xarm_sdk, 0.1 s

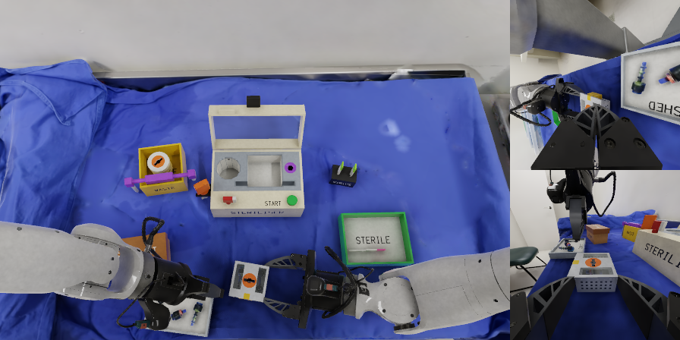R 188 -7 21, 18 94 -28, 98 -19 0, 60. L 166 93 69, -13 -69 -71, 13 70 -70, 0. Camera 115 21 825, 37 0 -93, -1 -100 0
right.set_servo_cartesian([188.5, -6.6, 21.1, 179.3, -73.8, 79.7])
right.set_gripper_position(567)
left.set_servo_cartesian([166.0, 93.0, 68.7, -135.2, -0.1, 169.5])
left.set_gripper_position(0)

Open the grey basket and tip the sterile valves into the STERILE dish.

right.set_servo_cartesian([187.1, -5.7, 27.3, 179.3, -73.8, 79.8])
right.set_gripper_position(180)
left.set_servo_cartesian([165.9, 92.9, 68.8, -135.3, -0.1, 169.5])
